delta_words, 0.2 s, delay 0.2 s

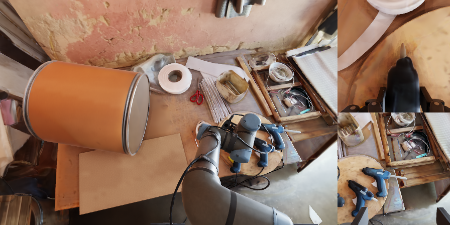R 665 627 239, 1 88 48, 100 -2 2, 87. L 329 1026 312, 0 100 0, 62 0 79, 48. Camera 1058, 0 89 45, 100 0 0

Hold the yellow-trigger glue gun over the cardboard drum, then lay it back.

R open 1 L up 3 tipaway 0 open 22
